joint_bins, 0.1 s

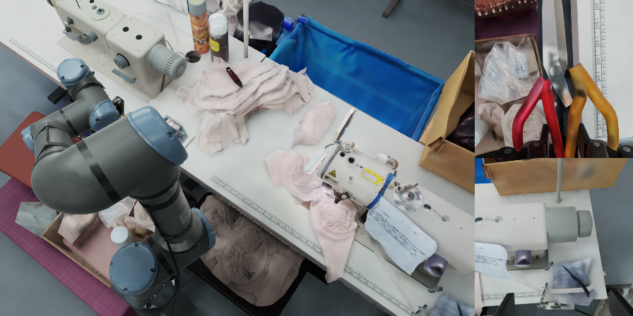R joints -73 -53 -112 -77 81 15, 374 -369 432, 49 -1 -87, 0 -100 1, 88. L joints -16 -97 -122 -49 85 -15, 282 704 86, 9 0 -100, 100 -2 9, 30. Camera 10 -6 1208, 34 27 -90, 62 -79 0

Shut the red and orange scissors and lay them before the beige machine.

128 128 128 128 128 128 255 128 128 128 128 128 128 1
